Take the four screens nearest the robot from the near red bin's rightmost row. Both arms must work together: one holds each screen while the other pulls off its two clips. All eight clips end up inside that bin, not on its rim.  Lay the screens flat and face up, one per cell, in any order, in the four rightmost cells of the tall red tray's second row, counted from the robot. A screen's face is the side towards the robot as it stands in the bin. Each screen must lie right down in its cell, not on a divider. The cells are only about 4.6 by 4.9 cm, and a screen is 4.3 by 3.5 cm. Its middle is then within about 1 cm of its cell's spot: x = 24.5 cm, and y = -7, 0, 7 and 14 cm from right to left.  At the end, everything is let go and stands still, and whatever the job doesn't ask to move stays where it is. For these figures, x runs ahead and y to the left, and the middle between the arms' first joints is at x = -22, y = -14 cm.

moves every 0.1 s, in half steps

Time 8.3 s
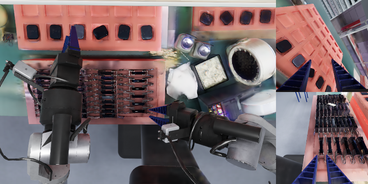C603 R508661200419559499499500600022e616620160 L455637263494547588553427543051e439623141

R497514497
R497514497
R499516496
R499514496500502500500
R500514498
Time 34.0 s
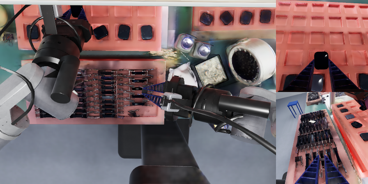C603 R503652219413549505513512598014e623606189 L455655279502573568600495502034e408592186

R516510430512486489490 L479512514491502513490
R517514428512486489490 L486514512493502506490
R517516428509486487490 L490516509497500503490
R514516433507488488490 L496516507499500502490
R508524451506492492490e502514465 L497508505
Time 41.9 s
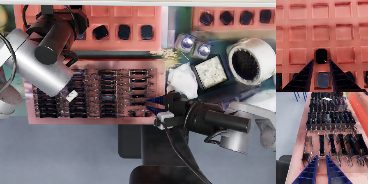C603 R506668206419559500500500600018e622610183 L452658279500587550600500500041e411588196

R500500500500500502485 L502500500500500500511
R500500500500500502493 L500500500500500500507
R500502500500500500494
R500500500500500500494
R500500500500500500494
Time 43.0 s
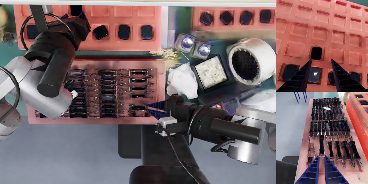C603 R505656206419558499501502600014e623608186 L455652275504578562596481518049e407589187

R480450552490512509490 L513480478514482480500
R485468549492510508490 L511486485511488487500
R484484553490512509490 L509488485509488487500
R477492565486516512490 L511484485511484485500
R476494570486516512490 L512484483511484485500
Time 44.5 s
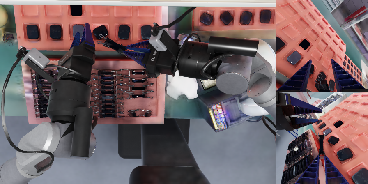C603 R488649252408536515531548582014e602614200 L463639265498552586563434541049e414609161

R470490553484518512490 L531502484511484485500
R472490544486514512490 L533510482506486484500
R485492531491508506490 L518504489504492491500
R485492524493508506490 L517510492
R482490521493510506490 L517510494
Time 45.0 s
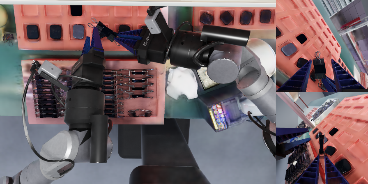C603 R482648260407531521536558573014e595615202 L469640262495547588554427542049e423617156

R482490519493508506490 L517514494500498498500
R485494514495506505490 L511510495
R489494513495504503490 L509510496
R493494512497504503490 L508508498
R493492512497504503490e489504499 L508508498
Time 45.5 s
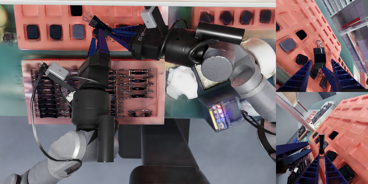C603 R479647263407529523537563569014e592616203 L471641261495547588553427542049e426619155

R492494510497504503490 L508508498
R494496510497504503490 L507508496500500500500
R494498510 L507506496
R496496509 L506504499
R499494506
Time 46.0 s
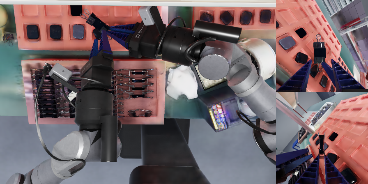C603 R477647264407528524537565566014e590616203 L473642261495547588553427542049e428620155

R501494504
R501494504
R501496504
R501496504
R501496504
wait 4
L497506511501498498500
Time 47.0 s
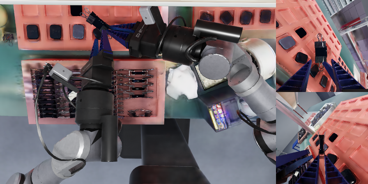C603 R478647265407528525537565567014e590616203 L473643261495547588553427542049e428620155

L497512521
L496512524
L498504515
L497502511
L497504513
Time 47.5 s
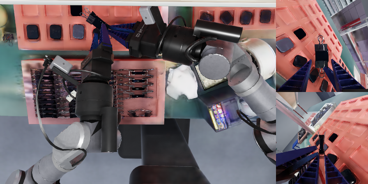C603 R478646265407528525537565567014e590616203 L472645265494547588553426543049e428621157

L497504513
L499502511
L499502511500498498500
L499502511
L497502511
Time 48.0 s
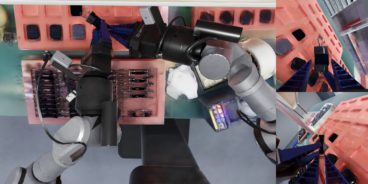C603 R478646265407528525537565567014e590616203 L472646268494547588552426543049e429621159

L498502507
hold
hold
hold
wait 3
L500500500502500500470
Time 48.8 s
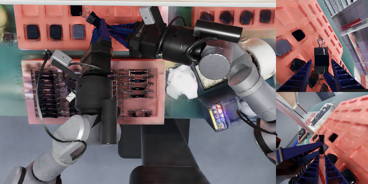C603 R478646265407528525537565567014e590616203 L472646269494547588552426543044e429621160

L500500500500500500470
L500502498498500500482
L500502498500500500487
L500502498500500500487
L500502498500500500487
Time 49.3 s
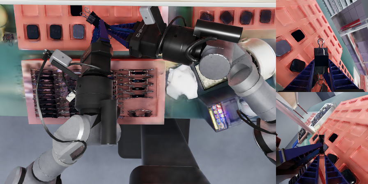C603 R478646265407528525537565567014e590616203 L472646269494546588551426543034e429621159

R505502495498502500490
R510504489498504500490
R513504486498504499490
R515504484497504497490 L496500501
R517504484 L497500503
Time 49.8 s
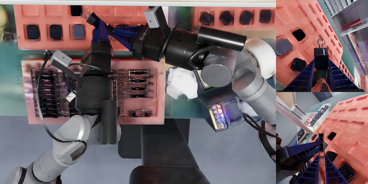C603 R481646263408529528540565564014e594617201 L472647268494547588552426543034e429621159

R518510479 L500496502
R523512478 L500496502
R525510475 L500496502
R527510467507492494490
R529510460518482487490
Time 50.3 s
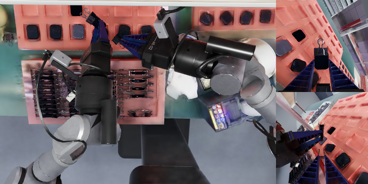C603 R487648257408531525540561569014e601617197 L471647268494547588552426543034e429621159

R524510447521476485490
R518510438521476485490
R511512427521476485490 L502500500504506507490
R508514422521478485490 L502500500508514515490
R503510446512486491490 L500508498503510512490
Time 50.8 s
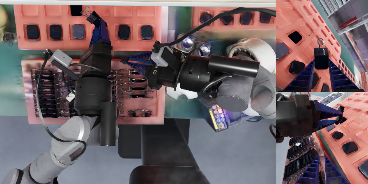C603 R491650242409539515531540586014e608614196 L472646269496543590557427537034e427620158

R501508444512484491490 L498508499503510512490
R506512433519480487490 L500504500508514515490
R503508446512486491490 L497506497505510511490
R503508446510486491490 L499508496503510512490
R504510433518480487490 L500506498506514517490
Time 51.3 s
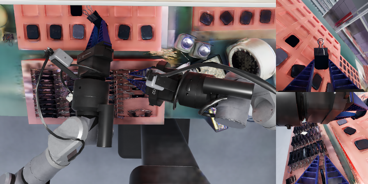C603 R492651229411546508521524595014e611613194 L472646269502538593568432526034e423617157

R503510446512484489490 L497508497505510513490
R504508448512486491490e502508485 L497508497505510511490
R507510435519482487490e503510481 L500506498506514515490
R503508444510486491490 L498508499503510512490
R501508446510486491490 L498506499505510511490
